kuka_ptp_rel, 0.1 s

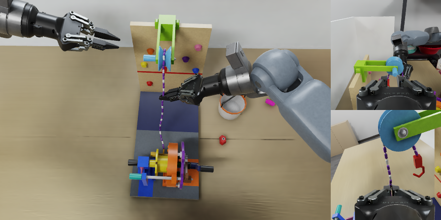R joints 2 46 -31 86 56 -37 -51, 519 10 252, 3 87 -49, 94 -19 -27, 4. L joints -35 -42 62 -59 -72 6 82, 578 120 408, -3 -94 -34, -100 4 0, 21. Camera 152 1 913, 45 0 -90, 0 -100 0

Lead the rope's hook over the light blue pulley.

R: PTP_REL {A1 2.95, A2 -0.84, A3 -2.47, A4 0.31, A5 4.04, A6 -1.49, A7 1.49}
R: GRIP(0.0)
L: GRIP(19.8)
